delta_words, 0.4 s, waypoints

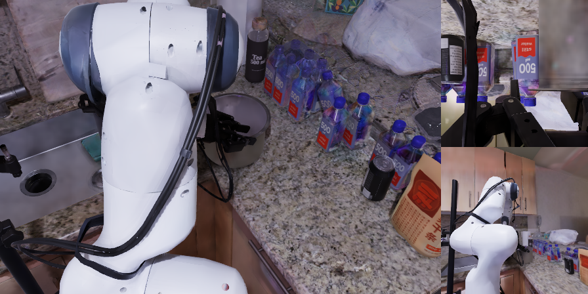R 74 779 794, 86 44 27, -30 0 95, 44. Camera 921, 0 72 69, 100 0 0

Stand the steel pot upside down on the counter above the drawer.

R right 10 down 14 tipaway 0 close 1
